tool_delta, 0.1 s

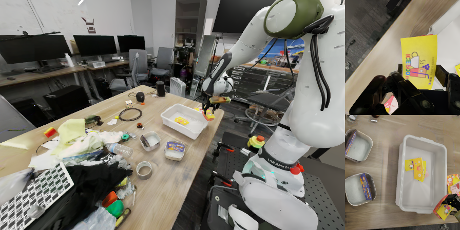R 315 524 760, 1 100 -1, -99 0 -14, 58. Camera 657, 2 59 81, 100 -3 0

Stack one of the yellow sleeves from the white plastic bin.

R499500507500498499488
